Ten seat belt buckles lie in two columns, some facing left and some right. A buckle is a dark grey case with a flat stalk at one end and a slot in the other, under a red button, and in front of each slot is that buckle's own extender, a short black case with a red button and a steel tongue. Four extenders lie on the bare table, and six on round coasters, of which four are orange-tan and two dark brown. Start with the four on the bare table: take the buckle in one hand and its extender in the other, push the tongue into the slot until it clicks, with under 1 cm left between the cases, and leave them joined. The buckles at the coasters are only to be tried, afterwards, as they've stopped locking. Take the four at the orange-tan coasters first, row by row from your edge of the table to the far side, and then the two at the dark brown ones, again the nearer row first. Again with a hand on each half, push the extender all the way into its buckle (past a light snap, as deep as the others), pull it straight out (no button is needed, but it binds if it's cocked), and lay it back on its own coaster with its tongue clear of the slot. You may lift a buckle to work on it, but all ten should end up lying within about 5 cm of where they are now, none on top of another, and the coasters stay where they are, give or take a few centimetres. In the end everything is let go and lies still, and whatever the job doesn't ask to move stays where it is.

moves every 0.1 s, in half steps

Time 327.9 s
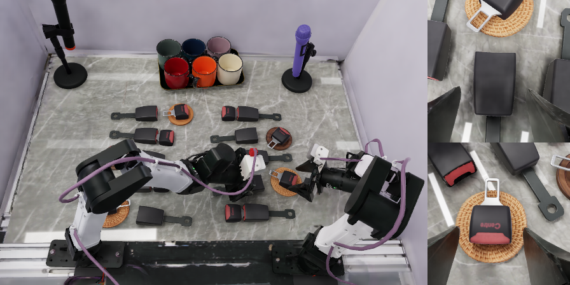C561 R574729349418543538542500591074 L540732344585550517520499402074

R500538497 L496540495502506499500
R499530496 L498530497502506499500
R498524494 L495526496503506500500
R495518491 L494524492
R496514488 L491524492501506502500
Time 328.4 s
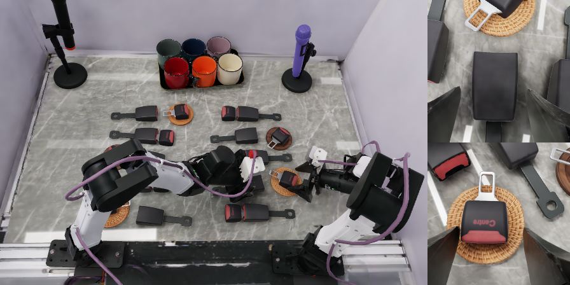C561 R574732350419544539542498591074 L541734345586548517520499402074

R495512486 L491524492
R495512486 L489524493
R495512486 L490524490501506504500
R496510488 L490524490501504504500
R498506494 L491522492
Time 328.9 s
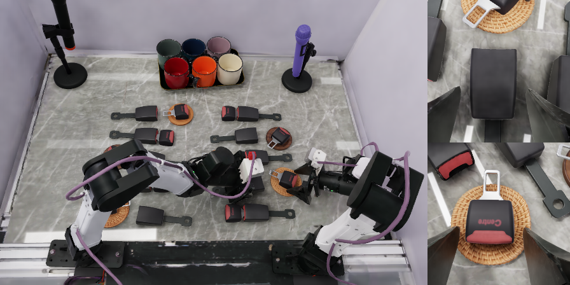C561 R574734348418543538542500591074 L540736344586549516519500402074

L494514495
R500502500502500499460 L497504500500502500460
R500502500502498499460 L501496502502502499460
R500502500502498499460 L503496500500502497460
R500500500502500499460 L502496499500500500460
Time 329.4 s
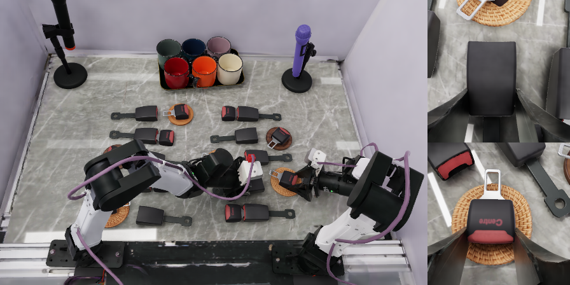C561 R574734348418543538543500590050 L540737343586550515517500402048

R500500500502500499460 L502498499500500500460
R500500500502500499460 L501496502500500500460
R500476500 L512464509504498492490
R500452500 L524430514507500487490
R500428500 L523396513507500487490
R501410502 L520362513507500487490
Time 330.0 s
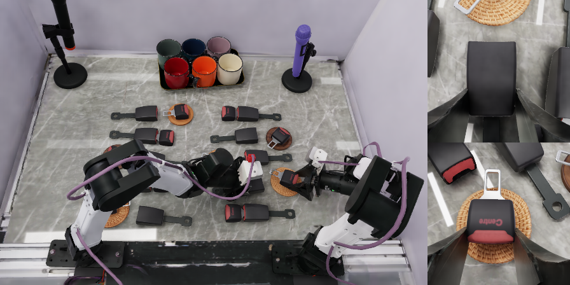C561 R574729348419543539543499590050 L539736343585550515517500402048

R475422504500488500490 L518348514507504487490
R444440500497476502490 L517348515509508485490
R419472500492468503490 L505388519507516489490
R410490501492464503490 L488432524505520496490
R442492507497478502490 L476456531504522499490
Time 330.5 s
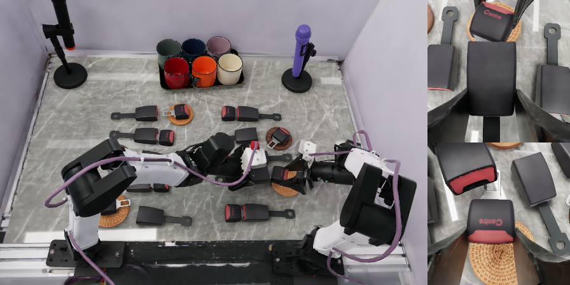C561 R562723347413544523526500597050 L540720345588547510511501401048

R474492512500492500490 L474456532505524496490
R497490515 L480450530508526494490
R501488514 L484448528507528492490
R500488513 L486450528508528491490
R499488511 L484454528507530492490
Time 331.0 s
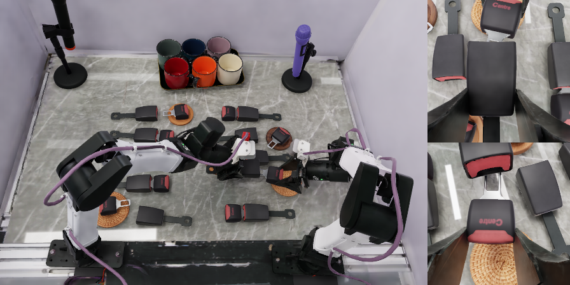C561 R560723348413544521524501597050 L534720351588548499498502400048

R500488510 L484462525508530494490
R501488512 L483472523506530495490
R502488509 L489482516503528498490
R499492506 L492490509502526499490
R498496501 L493500501498520501490
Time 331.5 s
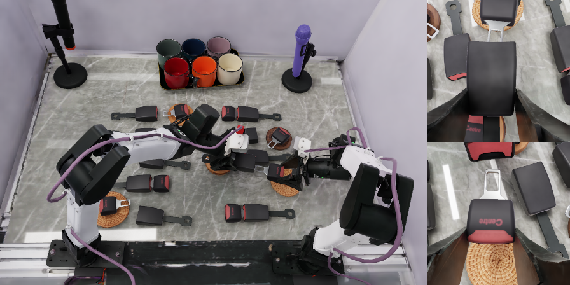C561 R561722349413544522525500597050 L531719355587547488484505401048

L494502495496514501490
L496504495494508502490
L498502497493504501490
L497502500494504502490
L496502498493502501490
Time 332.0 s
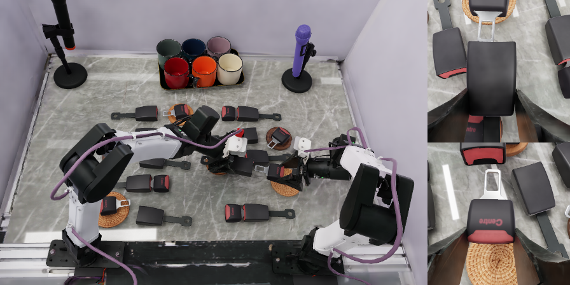C561 R561722349413544523525500597050 L530722353586549484480503402048

L496504498494502502490
L493506498493502501490
L493504498493502501490
L494502499493502501490
L494500499493502501490
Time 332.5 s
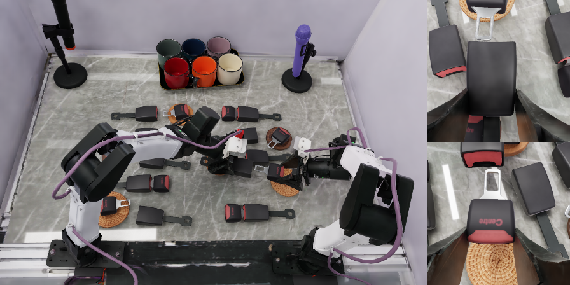C561 R561722349413544522525500597050 L529723353585550484480502402048

L494498499
L494496499
L494496499
L497496500
L499494498
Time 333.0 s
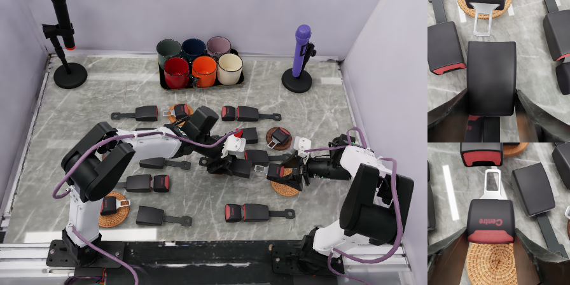C561 R561722349413544523525500597050 L528724353585550482480499402048

L502494499
L504492502
L505492504
L506492505
L505492504
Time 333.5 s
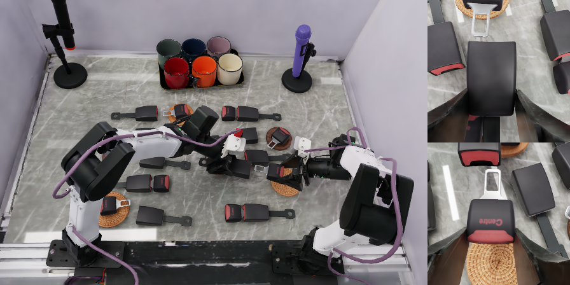C561 R561722349413544523525500597050 L528723353585549481479498402048

L502496503
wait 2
R489500493498494501490
R480498487498490501490
R471498485498486501490
R469498483498484501490
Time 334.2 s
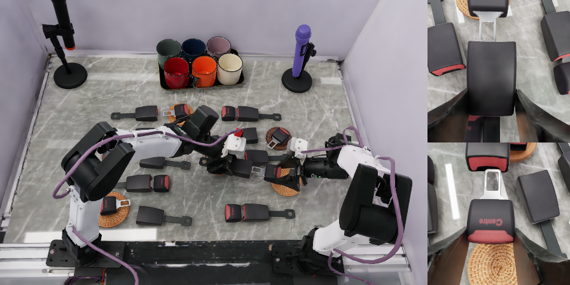C561 R558722348412544518520499598050 L529723353585549481479498402048

R469498483498484501490
R471498482498486501490
R479498486496490501490
R482498493496498501490 L501500504
R484498499494504502490 L502500506
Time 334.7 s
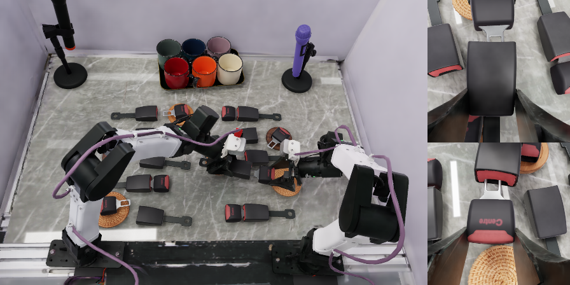C561 R553722347411544512512497599050 L529723352585549480478497402048

R482498503494508502490 L502500509
R484498505494512502490 L502500509
R483498508494514502490 L502500506
R482498506494514502490 L502500506
R487500503494510502490 L501498504
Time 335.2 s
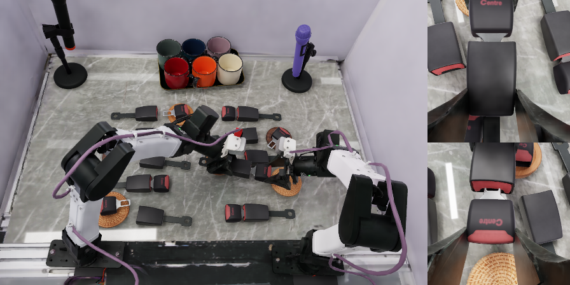C561 R551722349412544517518497598050 L528723353585549481480498402048

R490500500494506502490
R493498498494504502490 L503498498
R493498498 L505496496
R494498495 L505496496
R494498495 L505496496
